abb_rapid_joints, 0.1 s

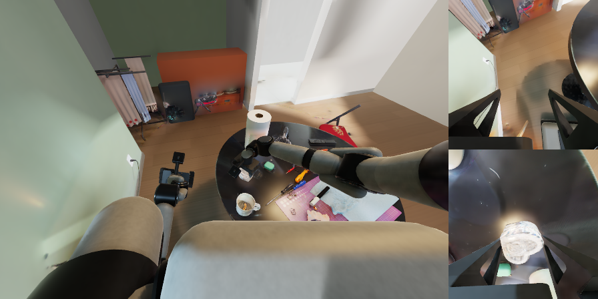R joints -37 17 -57 -71 -49 -6 -71, 514 -38 43, 0 -1 -100, 66 75 -1, 69. L joints 34 21 6 -140 -1 53 -1, 457 269 105, 76 14 -64, 0 -98 -21, 89. Torso joints 690. Base. Camera 62 61 668, 70 1 -72, 1 -100 -1
T_ROB_R: MoveAbsJ [-36.8,16.9,-57.3,-70.8,-49.3,-5.9,-70.7], vmax, fine, tool0;
T_ROB_R: g_MoveTo 69.0;
T_ROB_L: MoveAbsJ [33.6,20.8,6.3,-140.4,-1.1,53.5,-1.3], vmax, fine, tool0;
T_ROB_L: g_MoveTo 89.2;
Set_torso [689.7];
Set_base [0.0,0.0,0.0];

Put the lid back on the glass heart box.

T_ROB_R: MoveAbsJ [-36.6,16.8,-57.3,-70.6,-49.4,-5.9,-70.6], vmax, fine, tool0;
T_ROB_R: g_MoveTo 63.2;
T_ROB_L: g_MoveTo 89.1;
